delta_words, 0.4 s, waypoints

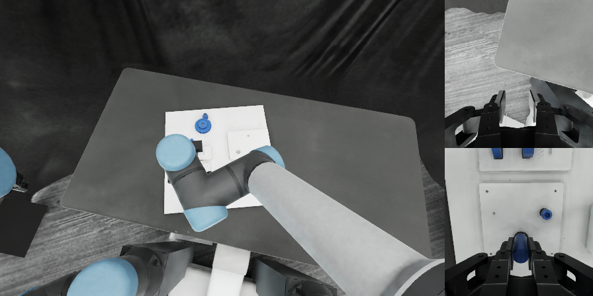R -94 699 163, 0 100 1, 100 0 8, 15. L -468 490 105, 0 100 0, 100 0 9, 29. Camera 758, 0 93 37, 100 0 0

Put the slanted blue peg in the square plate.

R right 1 down 4 near 3 tipaway 0 close 15 L right 0 tipaway 0 open 1
